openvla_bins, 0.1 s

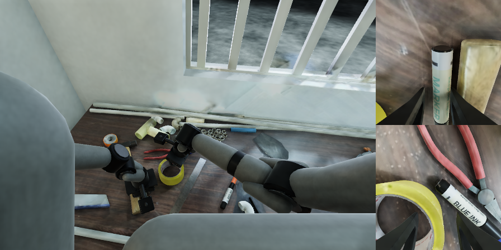R -54 145 764, -29 55 78, 44 -65 62, 42. L -160 252 689, 0 71 70, -93 26 -27, 28. Base. Camera 686, 0 -70 -72

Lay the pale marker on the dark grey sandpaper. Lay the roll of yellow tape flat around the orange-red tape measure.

128 128 128 128 128 128 0 128 128 128 128 128 128 0 128 128 128
